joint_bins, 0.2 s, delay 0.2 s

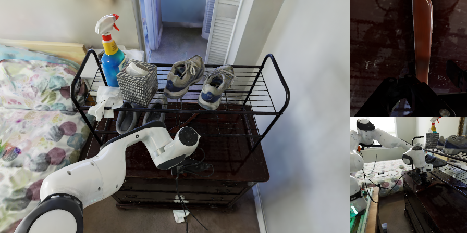R joints -100 -59 104 -133 90 126 -69, 540 27 26, 22 9 -97, -28 96 3, 49. Camera 133 13 903, 60 5 -80, 11 -99 1

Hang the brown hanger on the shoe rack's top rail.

128 129 128 128 128 127 127 142
